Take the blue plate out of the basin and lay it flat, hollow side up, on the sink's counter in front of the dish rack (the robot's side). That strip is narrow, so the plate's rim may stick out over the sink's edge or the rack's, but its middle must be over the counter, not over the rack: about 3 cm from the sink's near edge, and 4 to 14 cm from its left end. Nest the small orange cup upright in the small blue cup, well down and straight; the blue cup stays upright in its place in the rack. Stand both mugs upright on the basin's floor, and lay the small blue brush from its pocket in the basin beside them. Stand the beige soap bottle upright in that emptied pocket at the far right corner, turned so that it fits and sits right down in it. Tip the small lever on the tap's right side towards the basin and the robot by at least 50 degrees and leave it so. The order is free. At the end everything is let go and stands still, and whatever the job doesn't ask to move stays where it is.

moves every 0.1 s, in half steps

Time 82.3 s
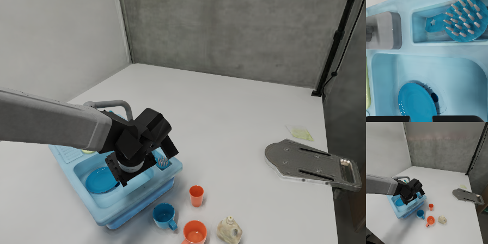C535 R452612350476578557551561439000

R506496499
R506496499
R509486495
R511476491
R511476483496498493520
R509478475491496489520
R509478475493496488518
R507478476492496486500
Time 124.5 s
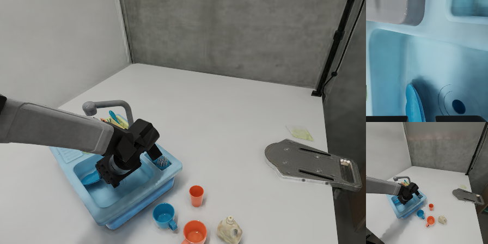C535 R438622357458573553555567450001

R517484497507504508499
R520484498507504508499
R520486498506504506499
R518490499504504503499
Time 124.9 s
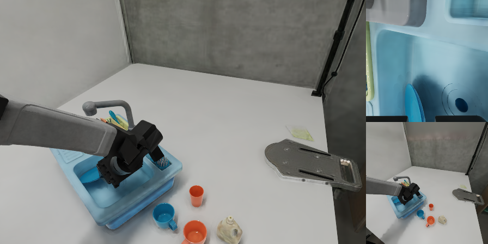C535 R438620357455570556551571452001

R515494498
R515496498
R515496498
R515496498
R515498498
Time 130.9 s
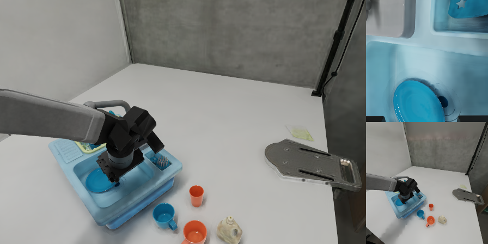C535 R444619355474583549561554441020

R490542494495496503500
R490536494495496503500
R493522495
R498504501
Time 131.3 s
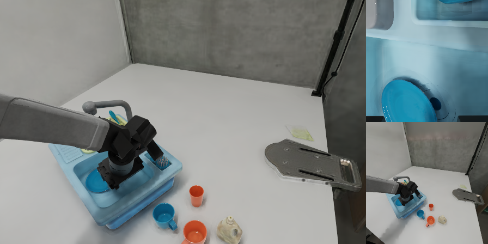C535 R442625354472584546561553440020

R502494503
R504492503
R504492503
R502492503
R502494503
R502494503
R502494503
R502494503
R502494503
R502494503
R502494503
R502494503
R502494503
R502494503
R502494503
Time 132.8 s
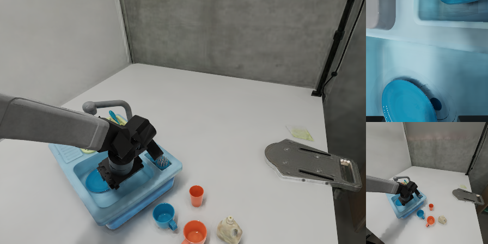C535 R442625354472584546561553441020

R501496502
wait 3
R505504497
R509508495
R510510497
R506514499
R506520499
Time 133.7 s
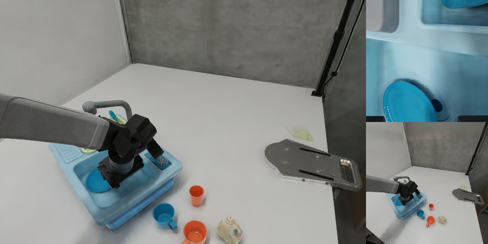C535 R443624355472584547562553442020

R505522497
R502528495
R502534495
R501534493
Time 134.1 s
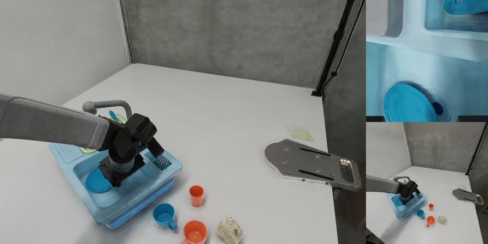C535 R443624356473584548562553442020

R500536491
R499536489
R499536489495502503500
R496536489495502503500
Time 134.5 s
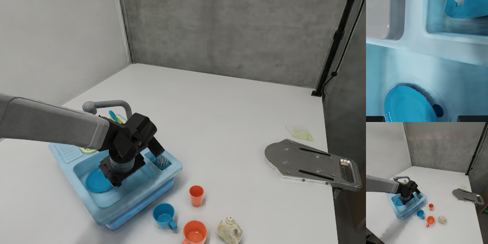C535 R444624356474583549562553443020

R496536489494502506500
R494534485494502506500
R495524487494500506500
R498508492
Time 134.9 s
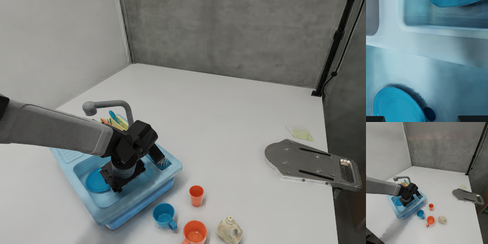C535 R443629355472584547561553441020

hold
hold
hold
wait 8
R494498501
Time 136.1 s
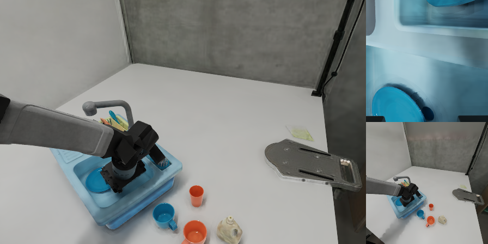C535 R443629355472584546561553441020

R488498507502498499500
R485498510
R483498514503496498500
R485496515
R482496517503494498500
R479494521507494501500
R478490522510494501500
R479488523511494503500
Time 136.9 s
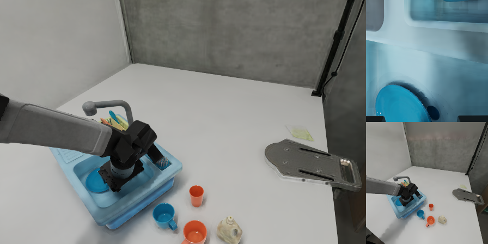C535 R441629355470583547561554443020

R482488521511494503500
R487490521510496501500
R490490519509496500500
R492492518509498500500
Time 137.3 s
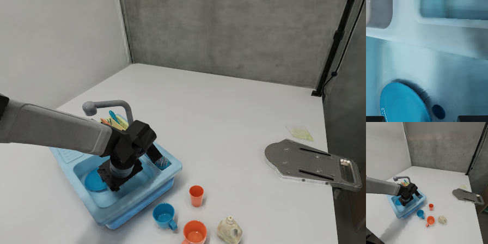C535 R440628356468582548561556444020

R492494518508498498500
R494494517508498498500
R494494517508498498500
R494494517508498498500
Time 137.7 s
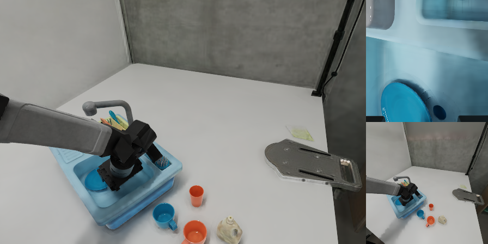C535 R440628357468581548561557445020

R494494515506498499500
R494496510
hold
R503500498
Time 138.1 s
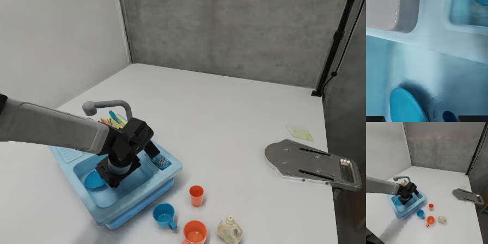C535 R439627359467580550562558448020

R506500494
R504500495
R504500495
R500500496
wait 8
R498494501501500502500
R496492505504498503500
R492488507506498506500
R489484509509496509500
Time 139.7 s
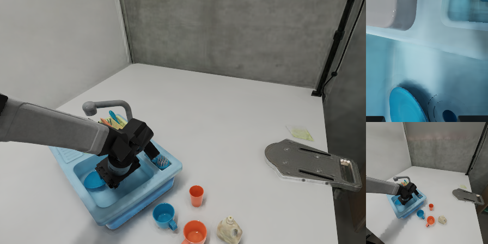C535 R438627359467580550562559448020

R485482510510494510500
R483480511511494512500
R484480513512494509500
R486480512512494509500
